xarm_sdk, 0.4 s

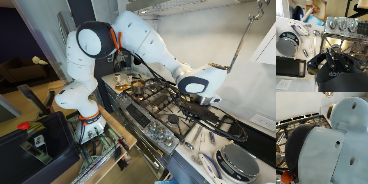R 398 -517 171, 0 2 -100, -3 100 2, 16. Camera -59 -538 639, 57 58 -58, 69 -72 -3
arm.set_servo_cartesian([397.9, -517.0, 171.4, 178.8, 0.2, -178.1])
arm.set_gripper_position(151)

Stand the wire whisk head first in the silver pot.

arm.set_servo_cartesian([383.3, -627.9, 109.4, 179.9, 0.2, -173.4])
arm.set_gripper_position(152)
